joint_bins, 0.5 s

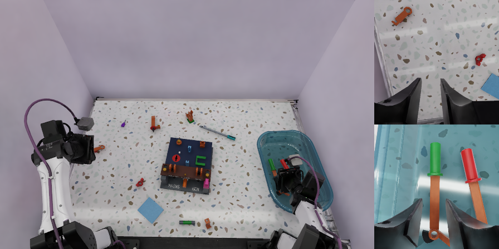R joints -29 66 19 7 -30 -24, 278 -373 55, 82 12 -56, 16 -99 2, 34. L joints 23 76 76 -59 17 26, 291 393 219, 57 -8 -82, -13 -99 0, 29. Camera -94 14 996, 56 1 -83, 1 -100 -1

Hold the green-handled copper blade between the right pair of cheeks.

136 160 129 159 136 135 103 128 128 128 128 128 128 88
